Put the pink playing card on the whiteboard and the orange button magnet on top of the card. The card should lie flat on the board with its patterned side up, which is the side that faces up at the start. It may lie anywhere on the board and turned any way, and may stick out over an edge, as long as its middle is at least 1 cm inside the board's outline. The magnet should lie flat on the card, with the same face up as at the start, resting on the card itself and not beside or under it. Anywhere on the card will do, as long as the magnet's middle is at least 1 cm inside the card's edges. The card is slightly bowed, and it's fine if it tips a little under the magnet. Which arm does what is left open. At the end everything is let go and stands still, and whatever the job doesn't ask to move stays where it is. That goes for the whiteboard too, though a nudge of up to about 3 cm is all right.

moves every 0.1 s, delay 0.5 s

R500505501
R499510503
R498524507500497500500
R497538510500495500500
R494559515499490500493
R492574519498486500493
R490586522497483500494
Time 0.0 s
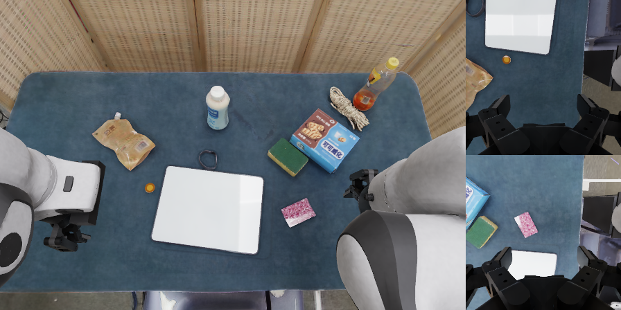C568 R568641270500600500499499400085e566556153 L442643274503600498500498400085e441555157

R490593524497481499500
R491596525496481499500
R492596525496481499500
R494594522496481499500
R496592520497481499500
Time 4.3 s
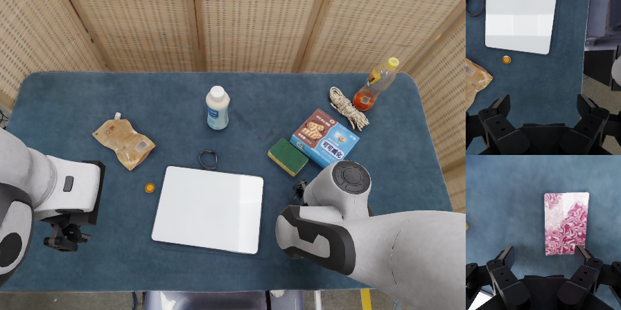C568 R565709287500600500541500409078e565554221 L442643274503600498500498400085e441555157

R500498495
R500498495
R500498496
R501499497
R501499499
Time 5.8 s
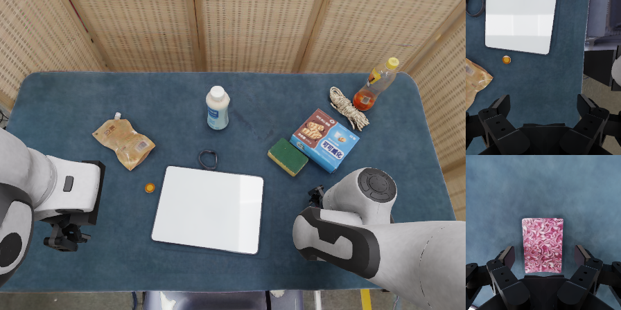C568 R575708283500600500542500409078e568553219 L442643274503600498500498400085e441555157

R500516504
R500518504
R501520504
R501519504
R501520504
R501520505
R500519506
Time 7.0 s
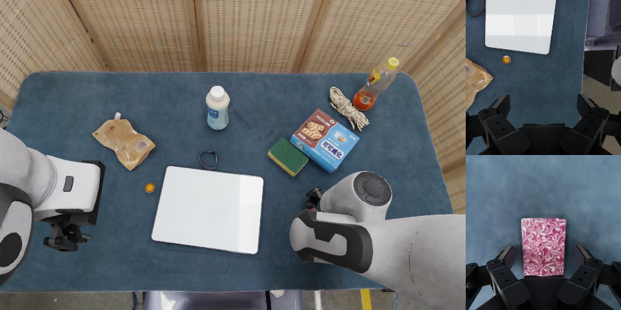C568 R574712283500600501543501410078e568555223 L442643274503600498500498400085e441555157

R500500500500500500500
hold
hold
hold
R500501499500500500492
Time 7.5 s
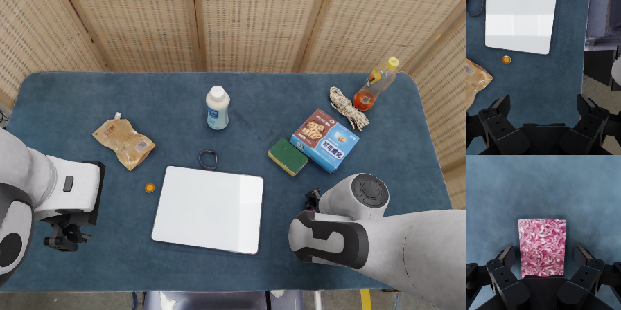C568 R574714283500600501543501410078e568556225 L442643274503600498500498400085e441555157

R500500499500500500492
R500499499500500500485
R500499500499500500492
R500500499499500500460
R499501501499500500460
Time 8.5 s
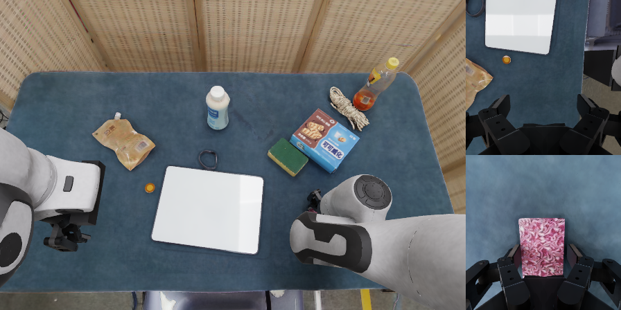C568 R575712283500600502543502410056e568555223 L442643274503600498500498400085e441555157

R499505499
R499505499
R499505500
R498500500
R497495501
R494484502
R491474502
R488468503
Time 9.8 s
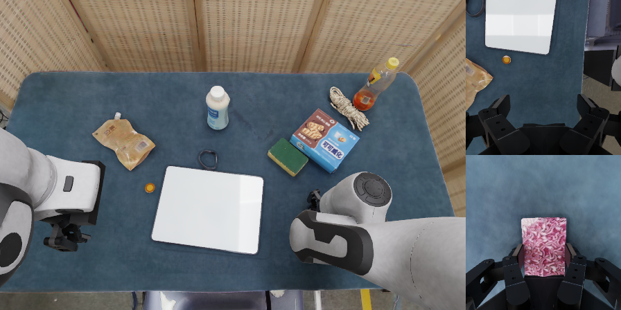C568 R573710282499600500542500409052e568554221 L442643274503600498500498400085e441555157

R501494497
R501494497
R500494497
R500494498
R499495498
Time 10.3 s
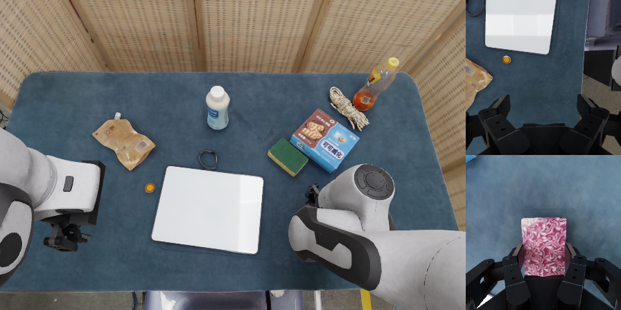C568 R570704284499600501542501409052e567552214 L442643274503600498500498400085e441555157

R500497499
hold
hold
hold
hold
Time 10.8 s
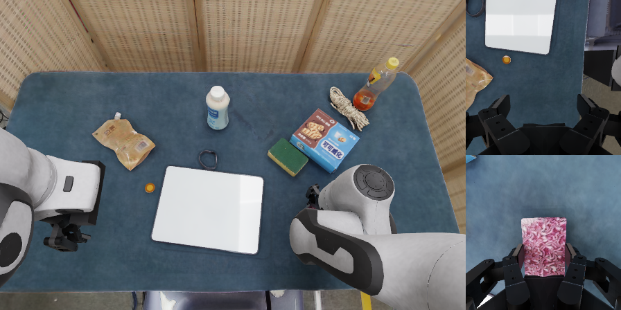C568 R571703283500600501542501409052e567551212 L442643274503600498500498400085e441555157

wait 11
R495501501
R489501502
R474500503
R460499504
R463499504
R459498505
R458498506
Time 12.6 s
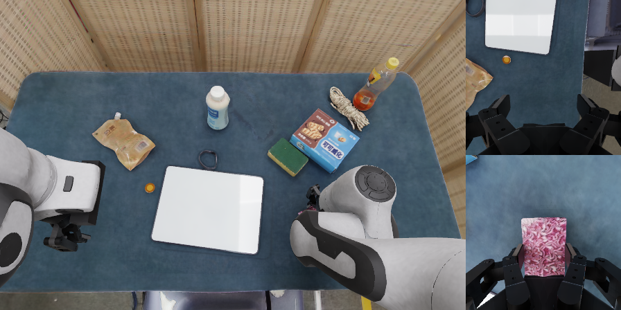C568 R571702283500600501542501409052e567551211 L442643274503600498500498400085e441555157

R454497507
R463498507
R461499507
R460499507
R455500508
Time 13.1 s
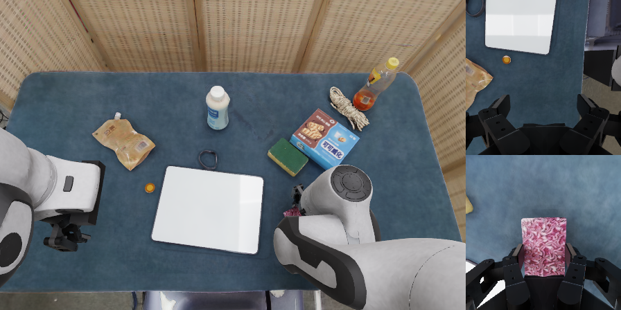C568 R559701283500600501543501410052e565551211 L442643274503600498500498400085e441555157

R462500507
R459500507
R457500507
R453499507
R461500506
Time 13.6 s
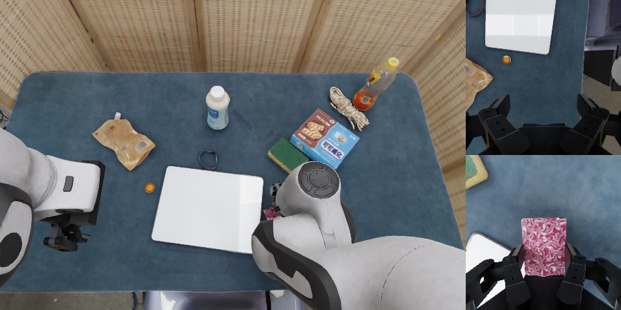C568 R544700285500600502543502410052e561551211 L442643274503600498500498400085e441555157

R459500506
R457500507
R452500508498500500490
R460500507
R458504507
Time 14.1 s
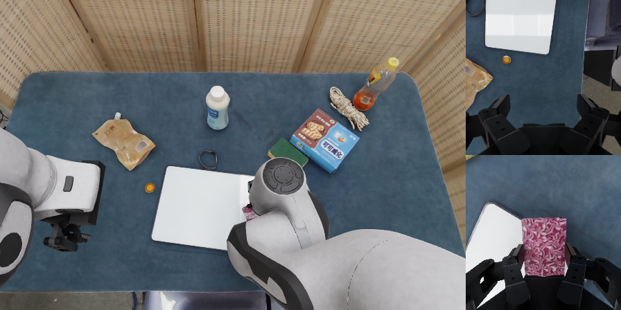C568 R529699286500600502543501410052e558552213 L442643274503600498500498400085e441555157

R458508507
R457511507
R461511506
R468515505
R476517505
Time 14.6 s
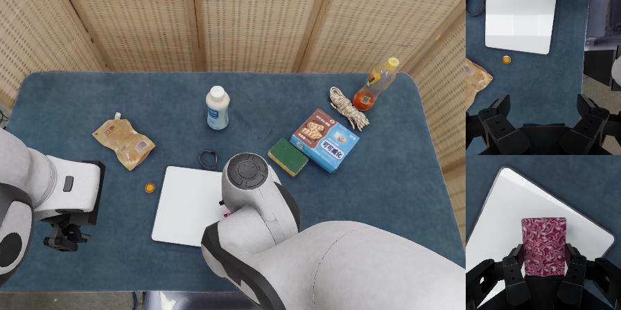C568 R515699287500600501543501410052e554554217 L442643274503600498500498400085e441555157

R482517505
R484516506
R485513506
R486510507
R488506507
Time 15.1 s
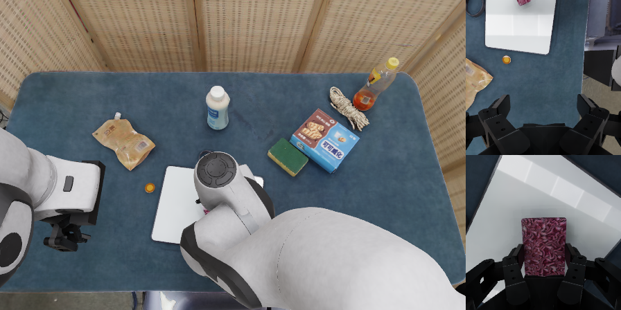C568 R503702288500600500543500410052e549557222 L442643274503600498500498400085e441555157

R490506506
R492507506
R492509506
R493509506
R493506506
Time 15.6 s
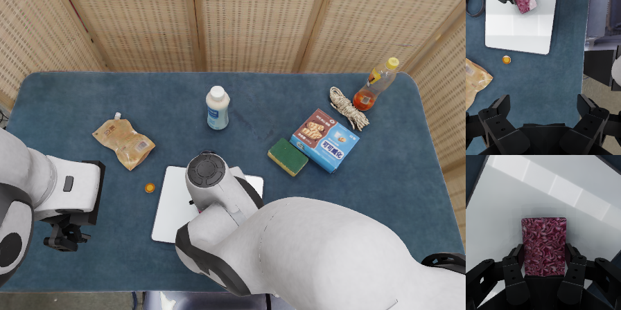C568 R499707288501600499543498410052e546560227 L442643274503600498500498400085e441555157

R493504507
R493501507
R493500507
R494500506
R494500506
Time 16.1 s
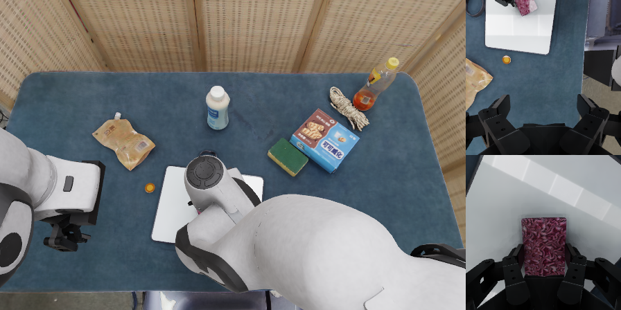C568 R499710288501600498543498410052e545561229 L442643274503600498500498400085e441555157

R495501505
R496501503
R498501502
hold
hold
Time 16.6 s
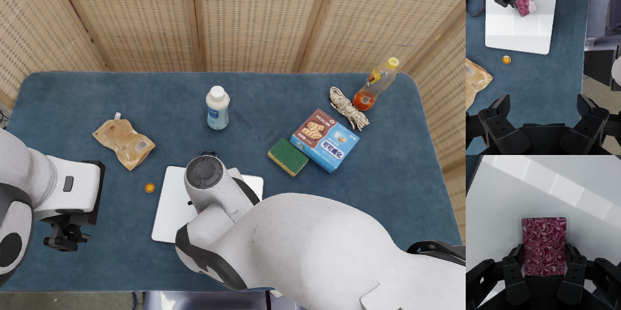C568 R498710289501600499543499410052e545562230 L442643274503600498500498400085e441555157

hold
hold
R501500500500500500526
R501500500500500500526
R501500500500500500526
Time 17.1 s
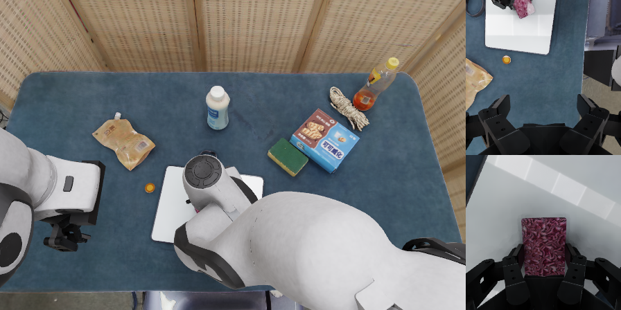C568 R497711290500600500543500410052e544562230 L442643274503600498500498400085e441555157

R500500499500500500520
R500499499500500500508
hold
hold
hold
hold
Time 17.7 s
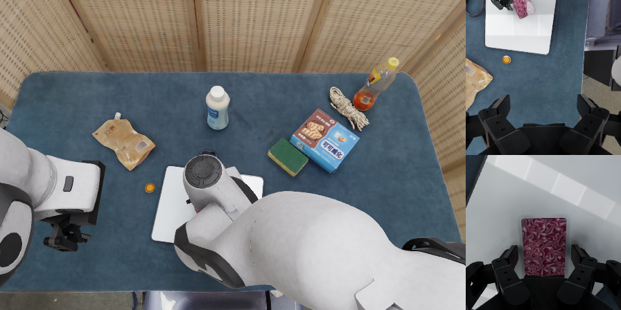C568 R497711290500600500543500410074e544563230 L442643274503600498500498400085e441555157

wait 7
L501504503
L502509505
L504521513
L506534520
L510553530499500501470
L514567538499500501470
L517578544498500501471
L519584547497499501486
L520586549497499501500
L520586551497499500500
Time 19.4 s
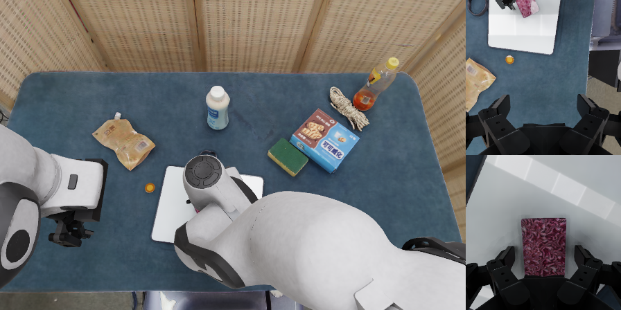C568 R497711290500600500543500410078e544563230 L442647277503600500500500400084e441554161

L518583549
L517582546498499501500
L513573536
L511565528
L507547519
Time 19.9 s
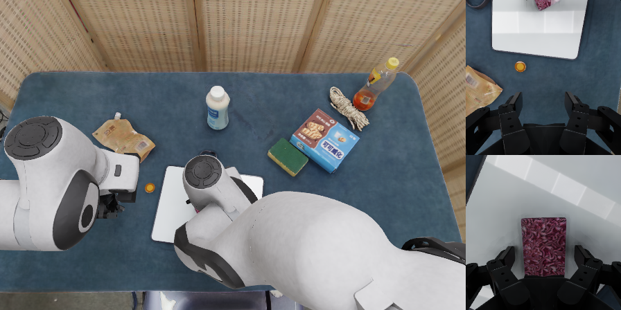C568 R497711290500600500543500410078e544563230 L446673291501600501499501400055e442549190

L505532513
L503516509
L502506507
L502501506
L502501505
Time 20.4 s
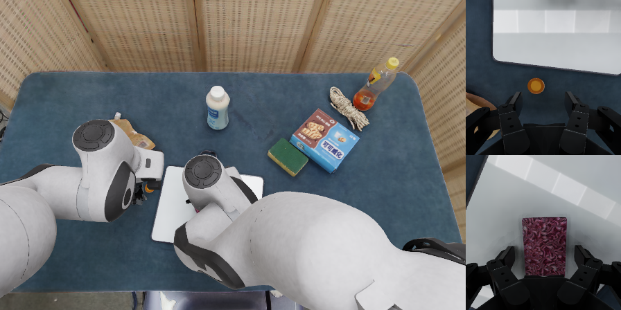C568 R497710290500600500543500410078e544562230 L451701303501600499499499400055e443554222

L502501504
L502502502
L502503501
L501503500
L501503500
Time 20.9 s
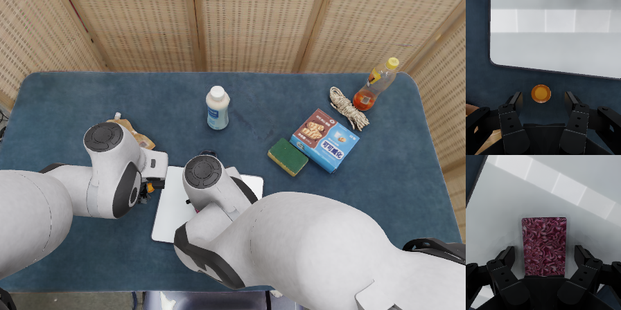C568 R497710290500600500543500410078e544562230 L451706305500600499500499400055e444558230

L500502500
hold
hold
hold
hold
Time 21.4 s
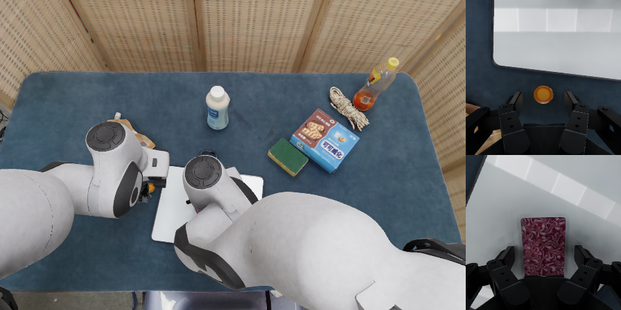C568 R497710290500600500543500410078e544562230 L452706306500600500500500400055e444558230

L499502501
L498505502
L498506503
L497508504
L496510504
L495509504
L495510503
L495510502
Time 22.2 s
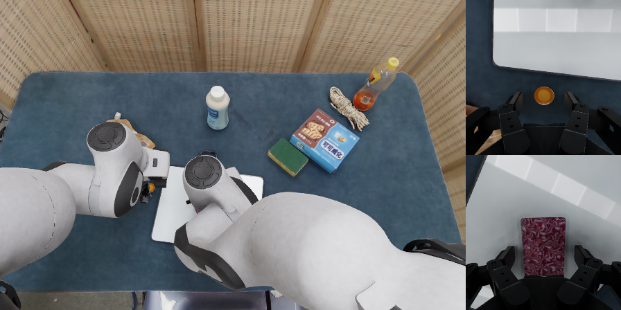C568 R497710290500600500543500410078e544562230 L452707306500600500500500400055e444558231

L495508502
L495509501
L494509501
L494508501
L500500500
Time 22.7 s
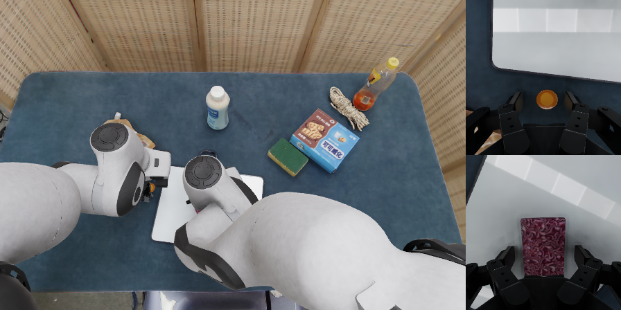C568 R497710290500600500543500410078e544562230 L452710307500600499500499400055e444560234

hold
L500499500
L500498499
L500497499
L500497498
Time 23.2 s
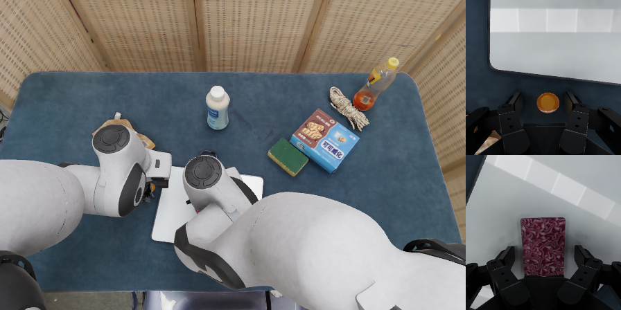C568 R497710290500600500543500410078e544562230 L452712307500600500500500400055e444561236

L495496498500500500491
L490495498500500500491
L490495498500500500482
L500500500
L500500500500500500504
L500501499500500500510
L500501499500500500509
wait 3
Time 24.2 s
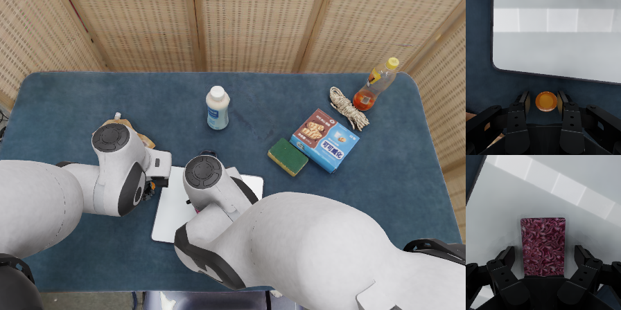C568 R497710290500600500543500410078e544562230 L452711308500600500500500400037e444561235

R500496500 L499500499500500500491
R500491500 L497500498500500500491
R505478500 L497500498500500500460
R509466500 L497500498500500500462
R521461500 L497500498500500500464
R531461498 L497499496500500500473
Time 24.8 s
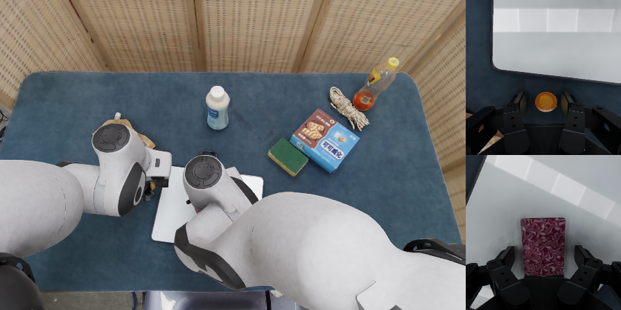C568 R497710290500600500543500410078e545562230 L452711308500600500500500400046e444561235

R535466496 L497499496500500500473
R541475493 L497498496500500500473
R544482492 L497498496
R543488492 L497498496
R545491493 L497498496
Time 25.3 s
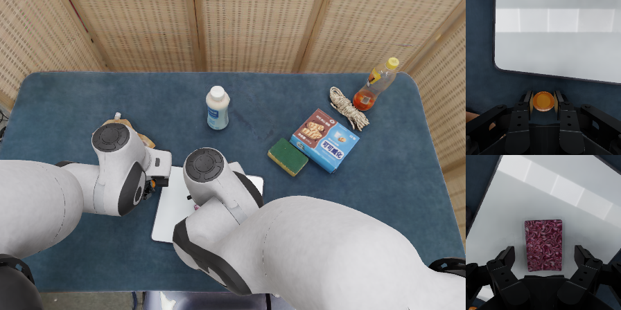C568 R500702291501600500542499409078e548559225 L452711308500600500500500400027e444561235

R546492495 L497498496
R545493496 L497498496
R545492496 L497498496
R546492496 L497498496
R543492496 L497498496
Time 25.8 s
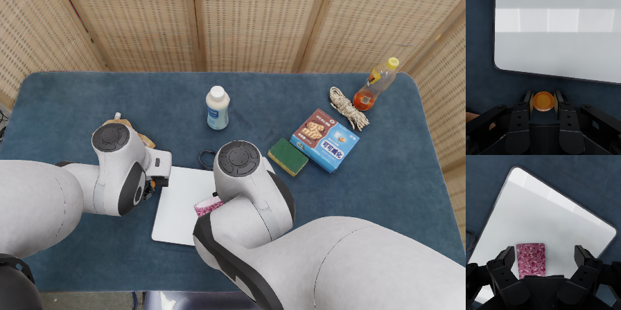C568 R515694290501600500542499409078e555553215 L452711308500600500500500400027e444561235

R544492496 L498494496
R544492496 L500490497
R541492496 L501487499
R529493497 L502488500
R523494497 L504484500
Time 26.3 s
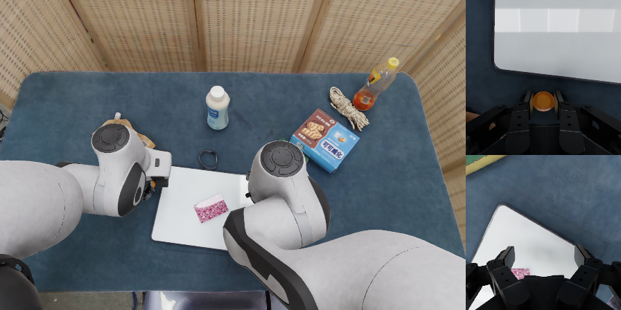C568 R532692289502600499542499409078e560550208 L452711308500600501500501400027e444561235

R519495498 L506482499
R518495498 L507481499
R517496498 L509481499
R515496499 L509484499
R511496499 L510486499
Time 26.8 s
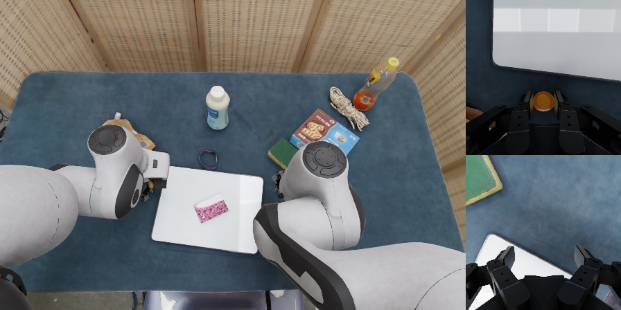C568 R548690288502600499541499409078e563549204 L451709307500600501500501400027e444559232

R508497499 L510487498
R507497499 L511488498
R507497499 L511487498
R507497499 L512487499
R506497499 L511490499
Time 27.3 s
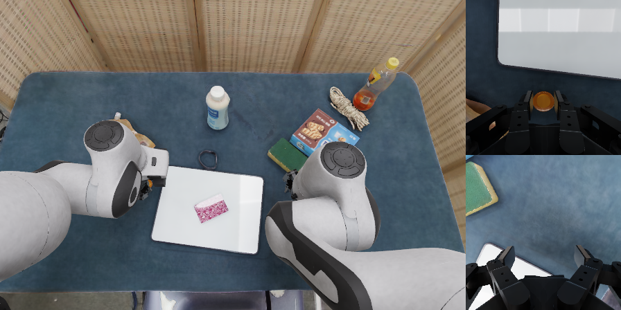C568 R554689288501600499541499409078e565549202 L452704306500600501500501400027e444557228

R504497499 L510492500
R502498499 L509495499
R501498499 L508496500
R501498499 L508496500
L508496500
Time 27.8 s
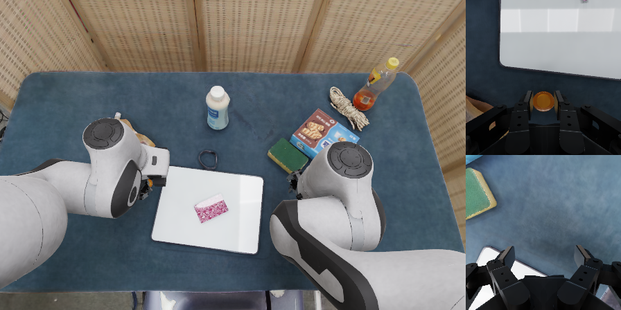C568 R556689287501600499541499409078e565549201 L453701306500600501499501400027e444556226

L508496501
R497500500 L506497502
R497501500 L504498502
R497501501 L501499502
R498501501 L500500502
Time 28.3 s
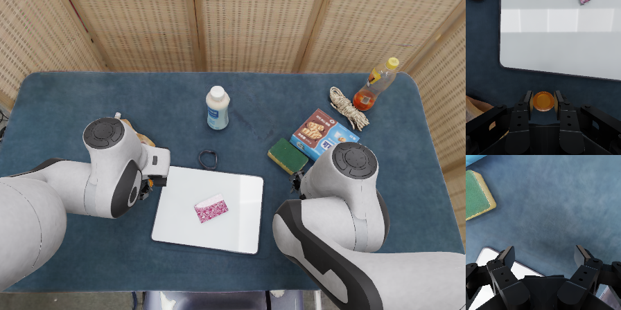C568 R558688287501600500542499409078e565549200 L453700305500600501499501400027e444555225

L500501502
L500501502
L500502501
L500502501
L500502501
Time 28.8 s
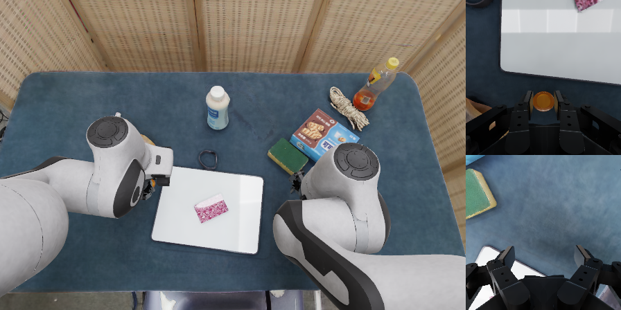C568 R557688287500600500543500410078e566549199 L455699305500600500499500400027e445555224

L500502501
L500502501
L500502501
L500502501
L500502501
L500502501
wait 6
L504499498
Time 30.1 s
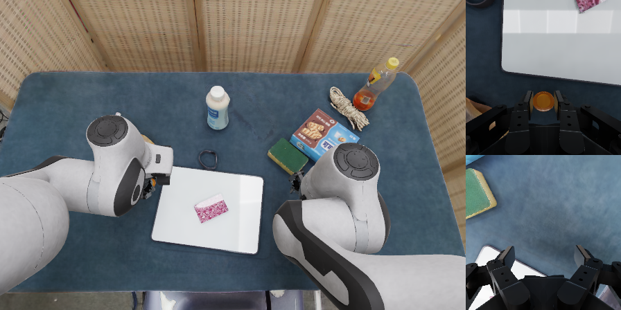C568 R557688287500600500543500410078e566549199 L455699306500600500500500400027e445555224

L509499496
L522498492
L534498487
L544497483
L548496479
L545496478
L542495477
L540494477
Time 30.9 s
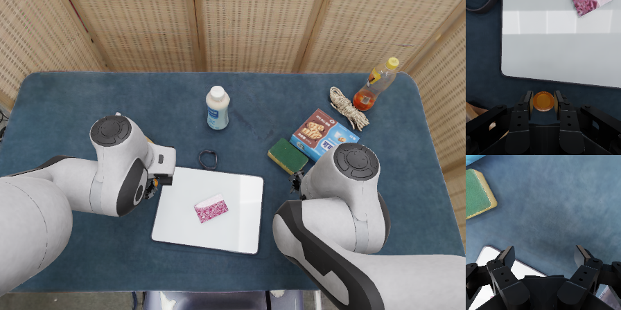C568 R557688287500600500543500410078e566549199 L458699305500600500498500400027e445555224

L538493478
L538496478
L536500479
L532502480
L522503485
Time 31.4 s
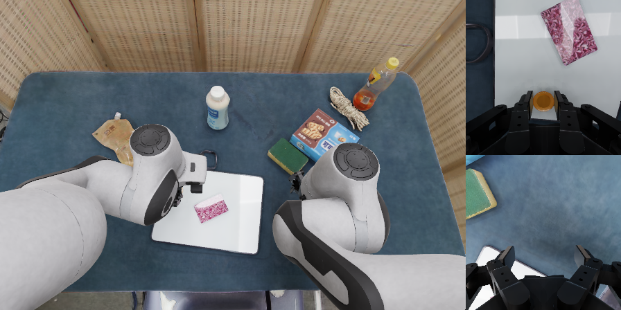C568 R557688287500600500543500410078e566549200 L476700300501600499498499400027e450555224

L514509489
L508514493
L505517495
L505517496
L505514496
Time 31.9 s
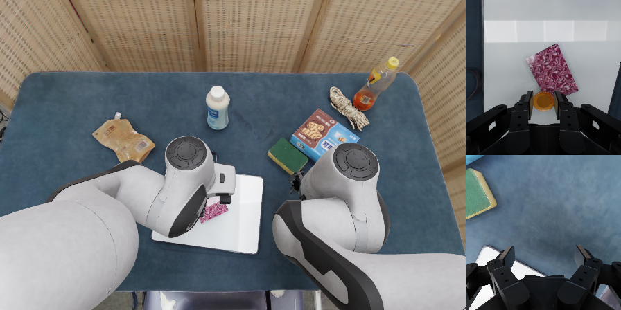C568 R557688287500600500543500410078e565549200 L492700294502600499499499400027e454555223

L504511498
L503510500
L501509501
L500510502
L500508502
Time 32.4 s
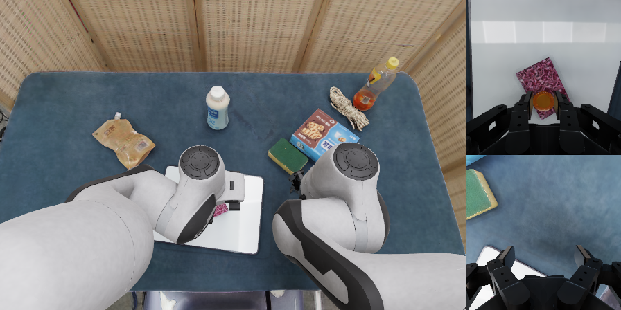C568 R557688287500600500543500410078e565549200 L497704291501600498499498400027e456556225

L499506503
L499503503
L499501504
L498501504
L498501503
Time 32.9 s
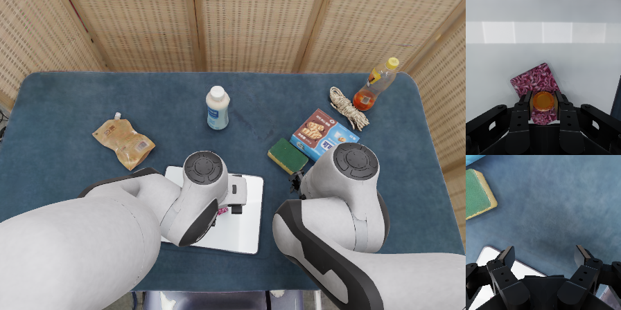C568 R557688287500600500543500410078e565549200 L498707290501600498499498400027e457558227

L499501502
hold
hold
hold
hold
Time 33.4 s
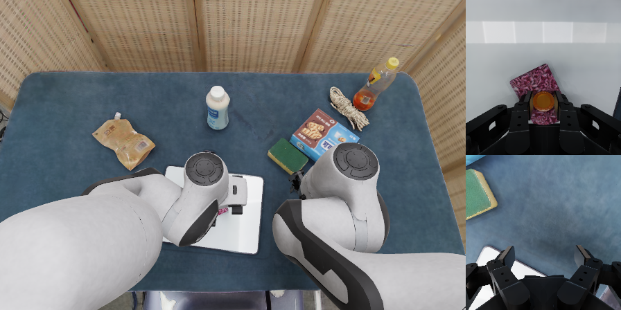C568 R557688287500600500543500410078e565549200 L498708290501600499499499400027e458559228

hold
hold
L499500499499500500528
L499500499499500500528
L499500499499500500528
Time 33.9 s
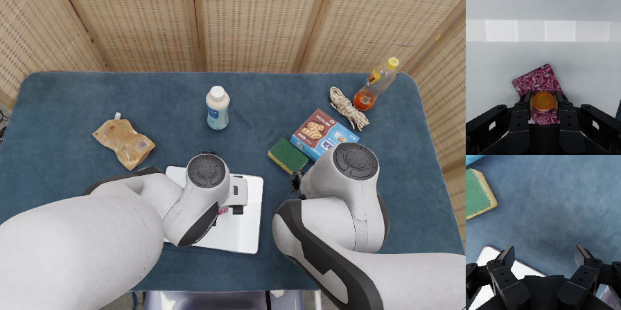C568 R557688287500600500543500410078e565549200 L498709290500600500500500400027e458559228

L499500499499500500520
L499500499499500500509
hold
hold
hold
hold
